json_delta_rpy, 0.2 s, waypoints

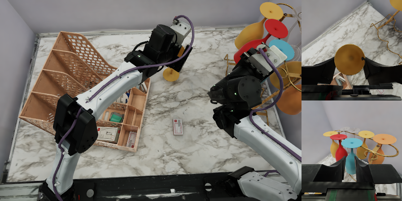R 332 -351 317, 56 -83 8, -82 -56 -6, 29. L 483 -119 173, 66 -56 -50, -65 -76 -2, 84. Camera 17 -9 797, 40 -1 -92, -5 -100 -1

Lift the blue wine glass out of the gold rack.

{"right": {"position": {"x": -0.6, "y": -1.1, "z": 0.4}, "rotation": {"roll": 0.4, "pitch": 0.2, "yaw": -0.6}}, "left": {"position": {"x": -5.0, "y": -4.1, "z": -12.9}, "rotation": {"roll": 0.2, "pitch": 1.2, "yaw": -0.8}, "grip": 0.49}}
